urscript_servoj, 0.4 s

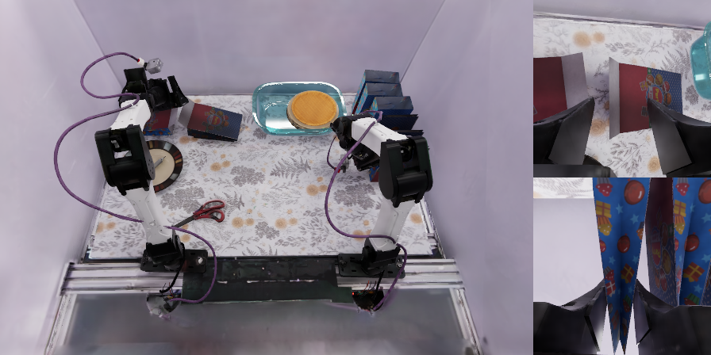R joints 13 108 74 -66 47 -75, 326 -380 131, 4 -74 -67, 100 5 1, 27. L joints 13 112 87 -11 28 -6, 529 349 159, 80 -28 -53, -9 -93 36, 66. Camera -220 27 942, 49 0 -87, 2 -100 1
servoj([0.2333, 1.8903, 1.2993, -1.1606, 0.8125, -1.3060]) # right
rq_move(181) # right
servoj([0.2342, 1.9616, 1.5209, -0.1994, 0.4822, -0.0991]) # left
rq_move(71) # left

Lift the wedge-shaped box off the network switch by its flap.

servoj([0.2333, 1.8903, 1.2989, -1.1600, 0.8125, -1.3100]) # right
rq_move(122) # right
rq_move(73) # left
